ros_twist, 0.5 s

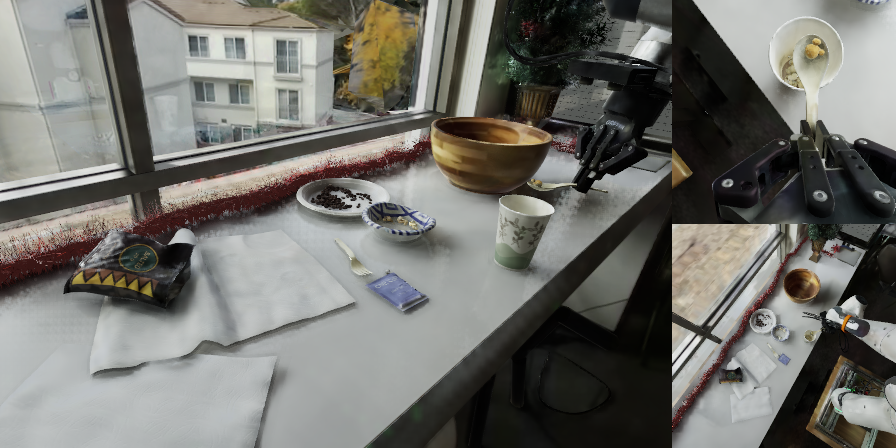R 345 -336 156, 20 25 -95, 80 -60 1, 10. Camera 166 404 384, 65 -62 -45, -68 -73 3

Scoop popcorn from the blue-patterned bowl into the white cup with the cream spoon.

twist: {linear: {x: 0.014, y: 0.018, z: 0.000}, angular: {x: -0.46, y: 0.34, z: 0.00}}
gripper: {position: 0.000}
